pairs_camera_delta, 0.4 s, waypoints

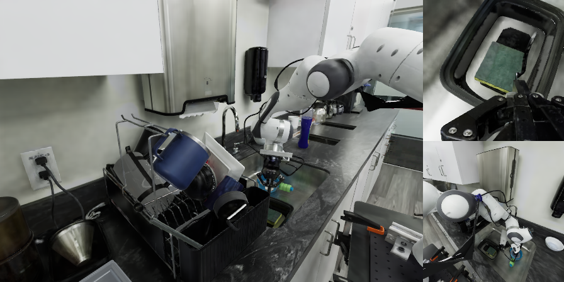R 254 232 929, -19 92 -34, -96 -10 25, 1. Camera 472, -1 -94 -34

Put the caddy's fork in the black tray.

position x=+3 y=+12 z=+10 rotation rx=-0.6 ry=-0.1 rz=-1.0 grip=-1
